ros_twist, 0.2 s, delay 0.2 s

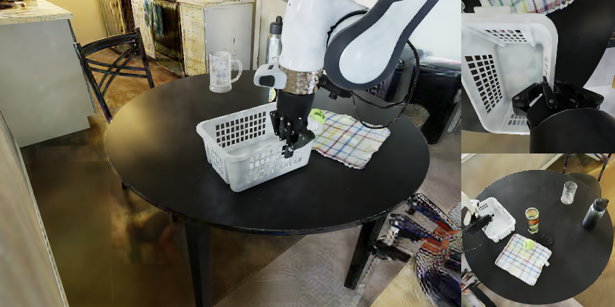R 444 190 85, 6 -4 -100, -99 14 -7, 13. Camera 78 645 461, 65 -51 -56, -61 -79 0

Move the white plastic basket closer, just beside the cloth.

twist: {linear: {x: 0.000, y: 0.000, z: 0.000}, angular: {x: 0.02, y: -0.02, z: -0.01}}
gripper: {position: 0.000}
